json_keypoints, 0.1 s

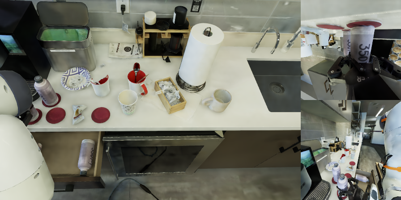R 478 321 294, 97 -24 -4, 24 97 -1, 65. Camera 13 -203 1047, 56 -3 -82, 2 -100 5
{"arm": {"points": [361.9, 349.7, 298.7, 468.1, 279.8, 294.6, 488.4, 362.0, 293.5]}}

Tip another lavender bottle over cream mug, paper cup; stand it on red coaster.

{"arm": {"points": [363.7, 351.6, 295.8, 465.4, 268.2, 292.7, 493.5, 372.7, 291.8]}}
